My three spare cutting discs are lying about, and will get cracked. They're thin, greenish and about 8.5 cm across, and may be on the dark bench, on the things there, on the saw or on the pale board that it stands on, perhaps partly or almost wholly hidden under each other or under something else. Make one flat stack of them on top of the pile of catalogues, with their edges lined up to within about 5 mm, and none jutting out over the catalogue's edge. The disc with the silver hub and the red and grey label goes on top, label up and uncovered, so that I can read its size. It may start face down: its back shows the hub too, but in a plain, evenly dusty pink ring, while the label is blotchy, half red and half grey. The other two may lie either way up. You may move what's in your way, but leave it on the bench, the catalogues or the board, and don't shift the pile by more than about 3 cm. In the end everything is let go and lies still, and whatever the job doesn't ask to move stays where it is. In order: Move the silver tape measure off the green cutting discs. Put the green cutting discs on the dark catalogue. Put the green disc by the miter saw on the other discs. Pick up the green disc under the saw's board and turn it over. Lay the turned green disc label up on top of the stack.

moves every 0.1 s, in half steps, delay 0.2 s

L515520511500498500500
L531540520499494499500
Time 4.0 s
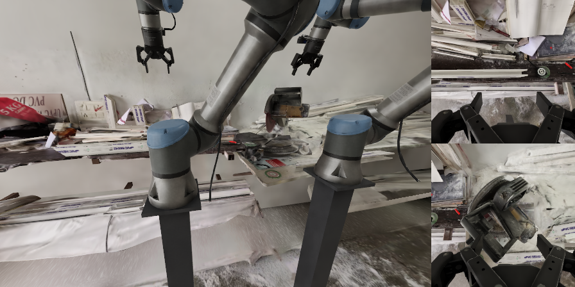C517 R618475483492588546598500518087 L435476447491589545598500520088

L557574536496490499500
L569590543494488497500
L580606551494486497500
L578604552494486497500
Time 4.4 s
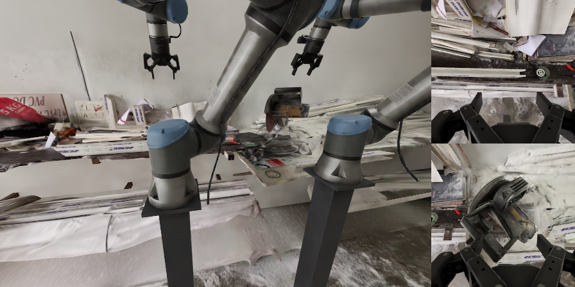C517 R618475483492588546598500518087 L444487452489590543597500525088

L580606551496486499500
L580606551496486499500
L580606551496486499500
L580606551494486497500
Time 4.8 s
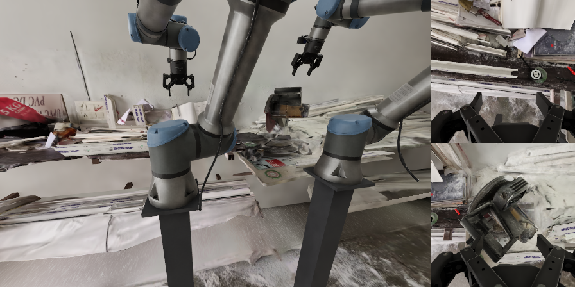C517 R618475483492588546598500518087 L458506462486591539594500534088

L580606551494486497500
L580606551494486497500
L579606550494486497500
L579608550494486497500
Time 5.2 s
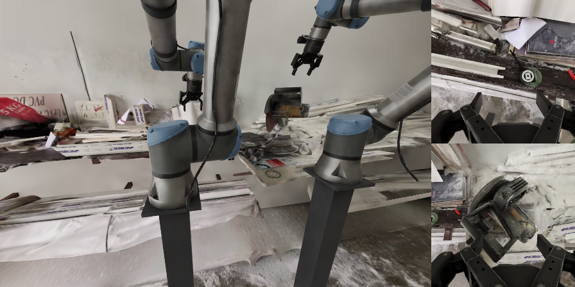C517 R618475483492588546598500518087 L473525471484593535591500542088

L569608549494486497500
L556608548496486499500
L530602544499492499500
L516598539
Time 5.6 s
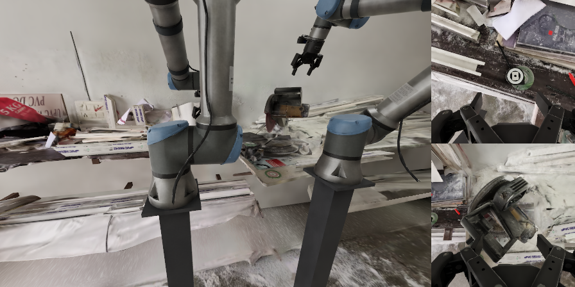C517 R618475483492588546598500518087 L486545480483594530587500550088

L497582530
L494574522
L492542512
L497520506
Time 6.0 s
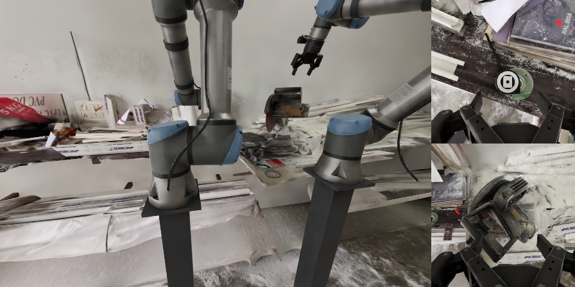C517 R618475483492588546598500518087 L487561486483594530586500551088

hold
hold
hold
L496518507500500500484
L494534513500500500484
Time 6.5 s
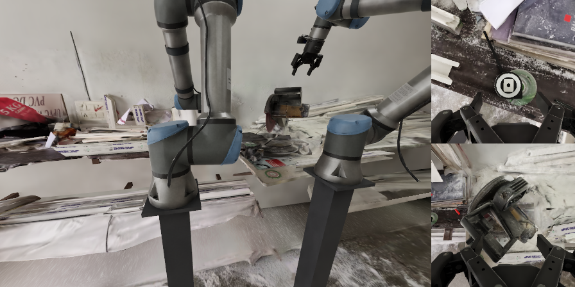C517 R618475483492588546598500518087 L486563487483594529586500551088

L491544519500500500485
L492540517
L492532515
L495526509
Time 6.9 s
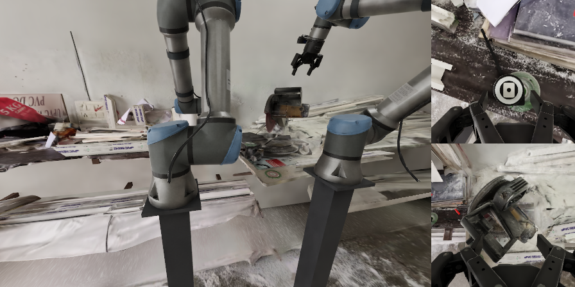C517 R618475483492588546598500518087 L485570489483594529586500551072

L497514506500500500469
L500506503500500500469
L500498503500500500470
L500500500500500500483
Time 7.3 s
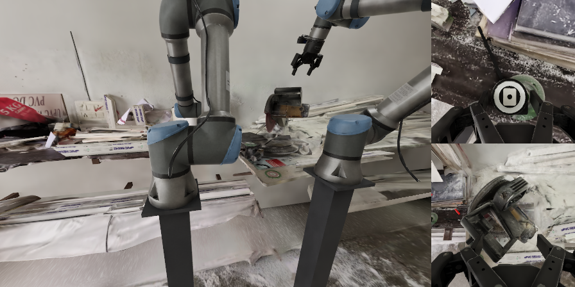C517 R618475483492588546598500518087 L485573491483594529586500551058

L500500500500500500483
L500500500500500500483
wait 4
L500488500
L500476500
L500476503
L500488503
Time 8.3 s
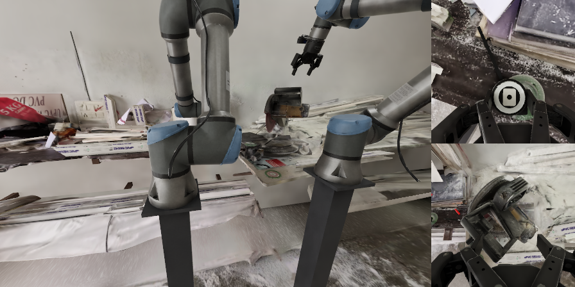C517 R618475483492588546598500518087 L485572490483594529586500551058

hold
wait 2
L493496502500486500490
L487492502500472500490
L478490504500448500490
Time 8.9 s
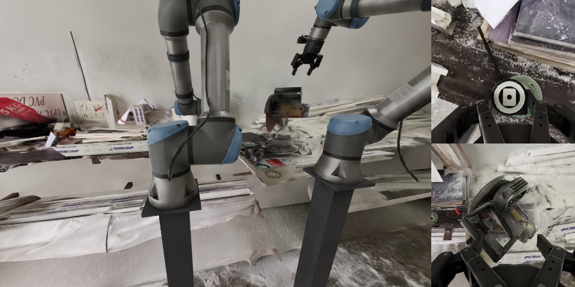C517 R618475483492588546598500518087 L484570491482594529585500553058

L471490506500436500490
L455498511500430500490
L444508514499432501490
L450514514499446501490
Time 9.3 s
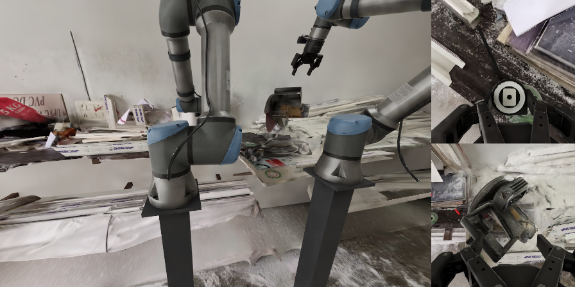C517 R618475483492588546598500518087 L479569492473594521560500580058

L462514512500460500490
L479516505500482500490
L486516504500492500490
L494516500
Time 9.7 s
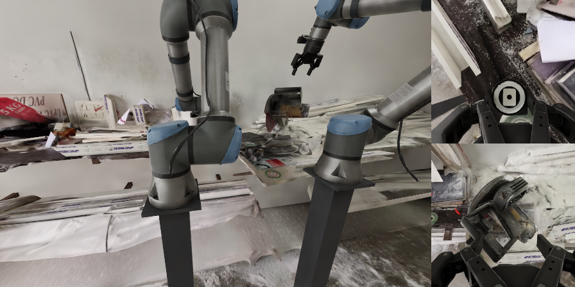C517 R618475483492588546598500518087 L472571494468594512536500593058

L497514500
L500512497
L500506497
L500504497500500500515
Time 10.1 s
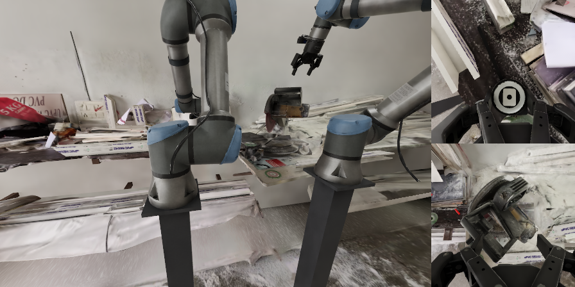C517 R618475483492588546598500518087 L471573494468594512536500593058

L500502500500500500515
L500502500500500500515
L499502499500500500507
hold
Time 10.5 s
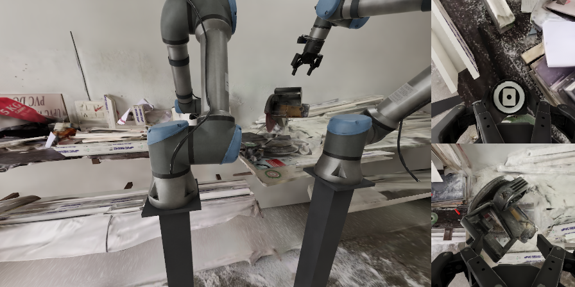C517 R618475483492588546598500518087 L471573494468594512536500593073

hold
hold
hold
hold
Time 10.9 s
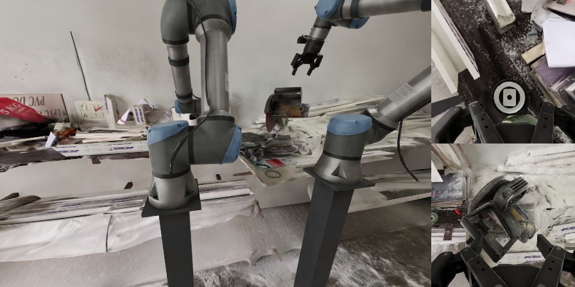C517 R618475483492588546598500518087 L471574494468594512536500593072

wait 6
L510478498
L518456495
L542456489492516490515
L557474487486532482515
L578492482480550471515
L585496480479554467500
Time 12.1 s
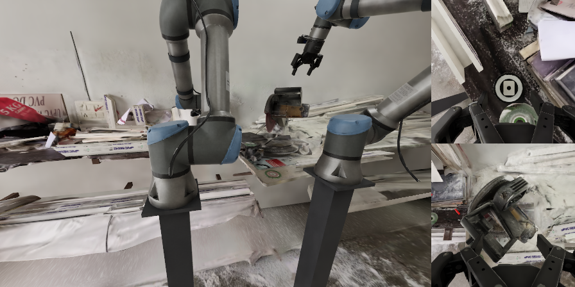C517 R618475483492588546598500518087 L477568492474596510544502590085

L580502481479554467500
L567504485479550470500
L542522492489530482500
L527538497495514493500
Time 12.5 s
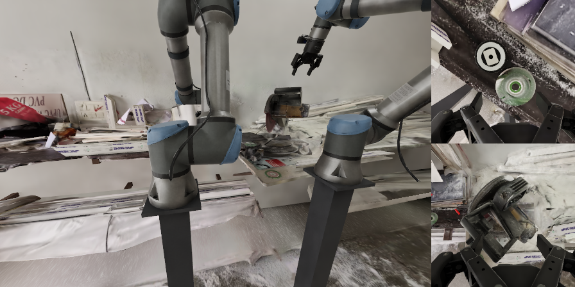C517 R618475483492588546598500518087 L492569488496600502571501570087

L508542500
L506532500
L500516500
L500506500
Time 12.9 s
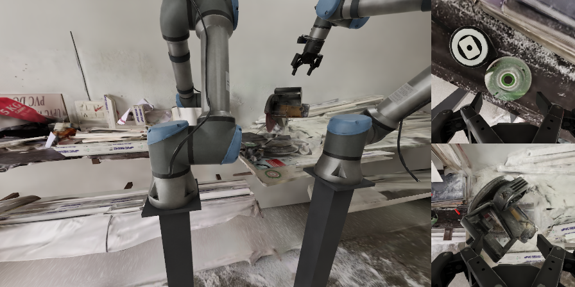C517 R618475483492588546598500518087 L495575488500600500576500565087

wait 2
L499510501
L497518503
L497520503
L496514502
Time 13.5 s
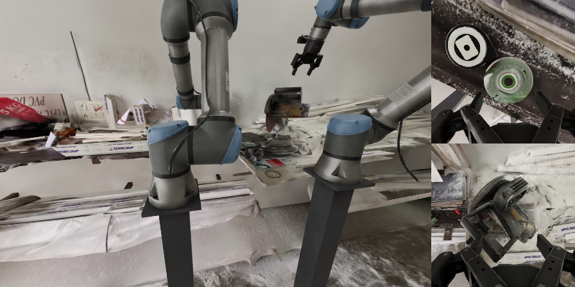C517 R618475483492588546598500518087 L495577488500600500576500565087

L496510502
L496508504
L492506509
L488502513
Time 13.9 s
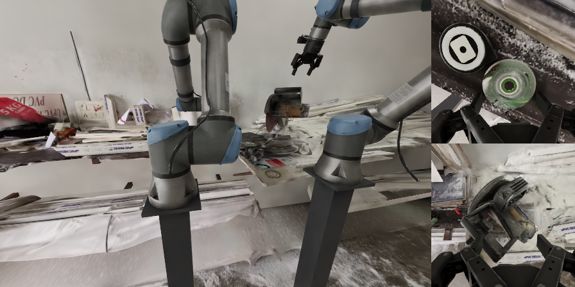C517 R618475483492588546598500518087 L494579488500600500576500565087

L485500516
L487500518
L492500512
L496500507
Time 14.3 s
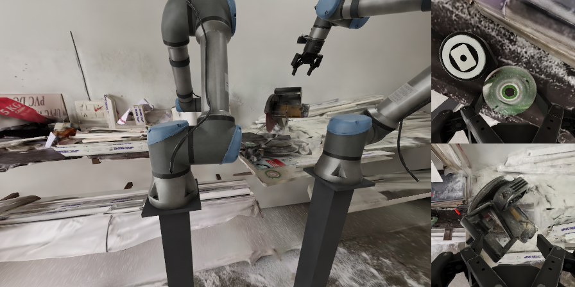C517 R618475483492588546598500518087 L492580491500600500576500565087

hold
hold
L499500501500500500489
L499500501500500500489
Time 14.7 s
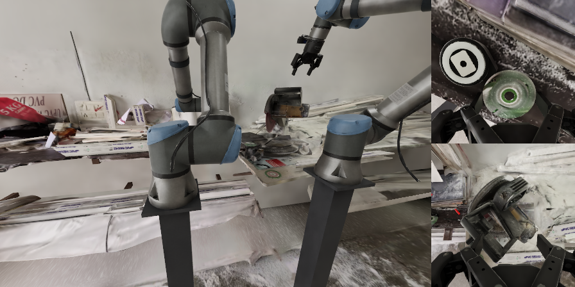C517 R618475483492588546598500518087 L492580491500600500576500566087

L499500501500500500490
L500496497499500499493
L500498500500500500493
L501496499500500500493
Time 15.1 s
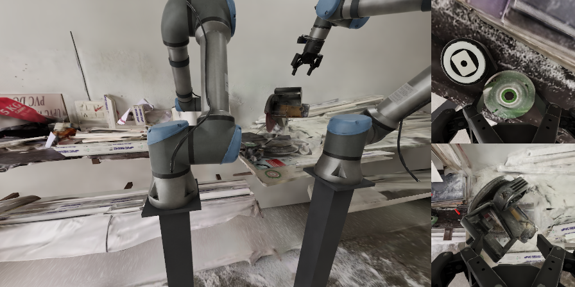C517 R618475483492588546598500518087 L492580492500600500576500565084

hold
hold
hold
hold
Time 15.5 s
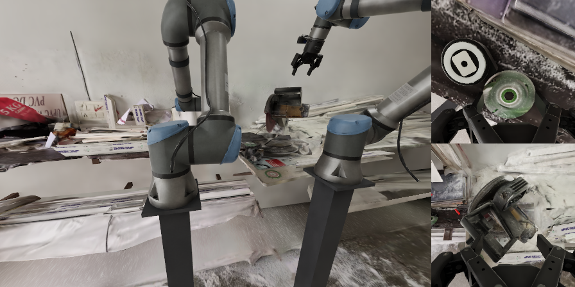C517 R618475483492588546598500518087 L492579492500600500576500565084

L500496500
L500494500
L501484499
L501474499
L500476500
L499476501
L499474501
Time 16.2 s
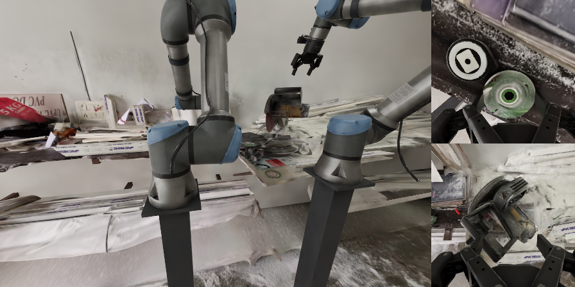C517 R618475483492588546598500518087 L492575491500600500576500565084

L499466501
L499466501
L499476501
L499476501
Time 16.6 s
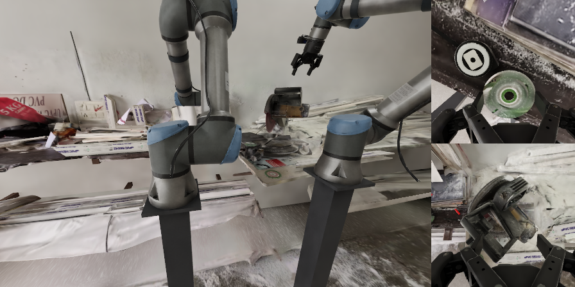C517 R618475483492588546598500518087 L492570491500600500576500565084

L499474501
L499466501
L499476501
L499486501
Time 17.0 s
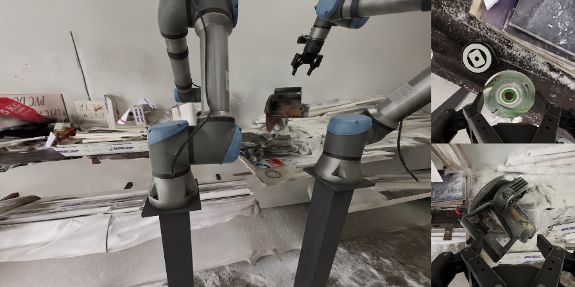C517 R618475483492588546598500518087 L492566491500600500576500565084

L499496501
hold
hold
hold
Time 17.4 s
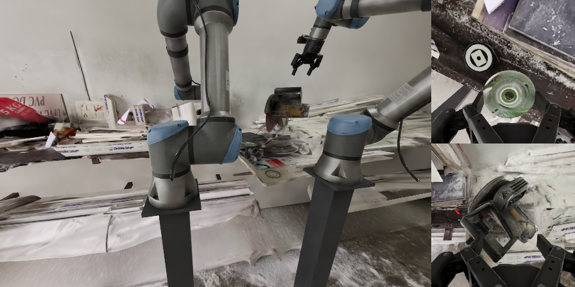C517 R618475483492588546598500518087 L492564491500600500576500565084

L506478514
L514458523
L532434548
L544424562
L562434583
L568454589500502497490
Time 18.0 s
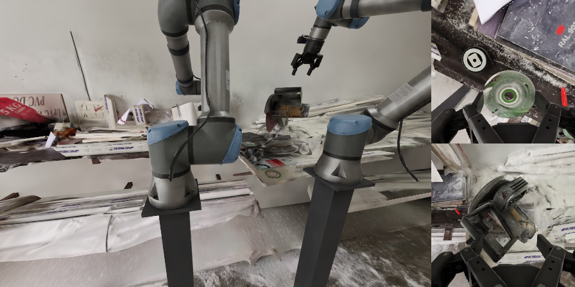C517 R618475483492588546598500518087 L496554499500600500576500565084

L578480595
L581490595498504496490
L582500594
L578502593
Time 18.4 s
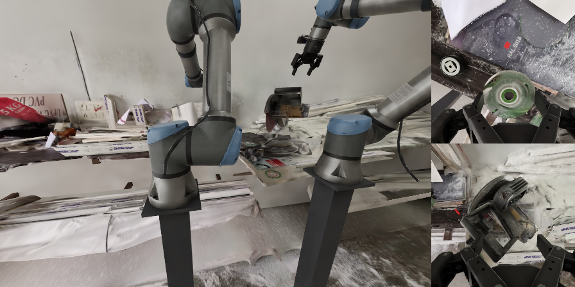C517 R618475483492588546598500518087 L510547516501600500576499565084

L564504572499502499490
L548504554
L524504524
L510504509
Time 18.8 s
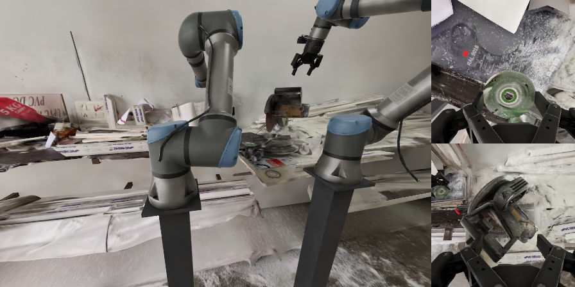C517 R618475483492588546598500518087 L521547530502600500577499563084

L503504497
L503504497
hold
hold
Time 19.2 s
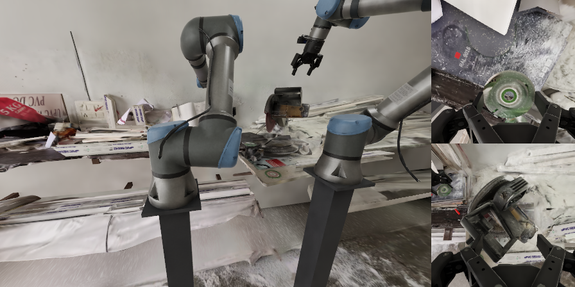C517 R618475483492588546598500518087 L523547531502600499577499563084

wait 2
L489524515
L477546528
L471558535
L475552531
L485542519
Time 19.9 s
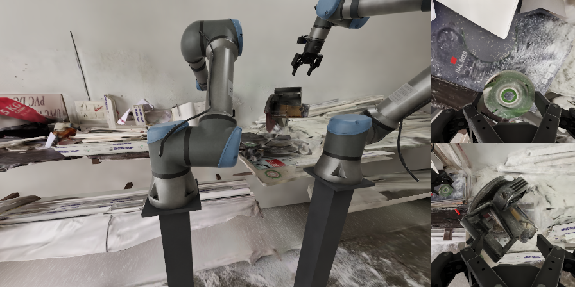C517 R618475483492588546598500518087 L520554535502600499577499563084

L493534510
L497522503
L499516501
L497506500
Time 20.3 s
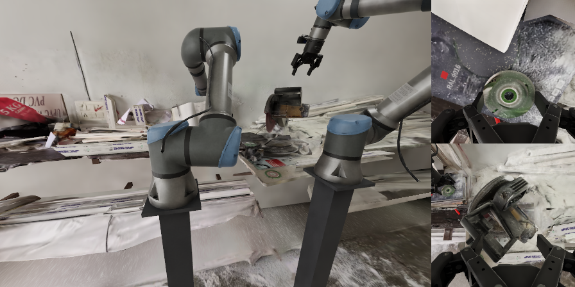C517 R618475483492588546598500518087 L518560537502600499577499563084

L499504501
L499500501501500501514
hold
hold
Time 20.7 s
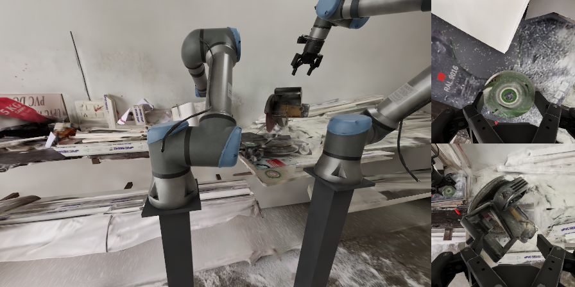C517 R618475483492588546598500518087 L518561538502600499577499563084

hold
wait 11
L500488497
L501476496
L517462472500488500500
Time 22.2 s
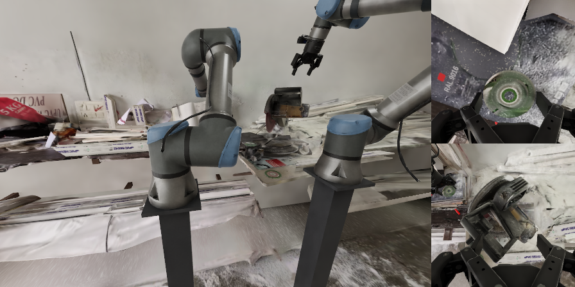C517 R618475483492588546598500518087 L518561538501600500577499563088

L535456453499478501500
L564464423500468503500
L581476411500466503500
L598500408500466500500
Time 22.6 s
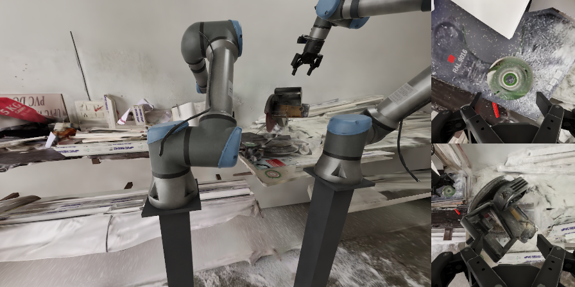C517 R618475483492588546598500518087 L523553530501600500570500572088

L601516413500470500500
L604532416500474500500
L605532414500474500500
L597536423500474500500
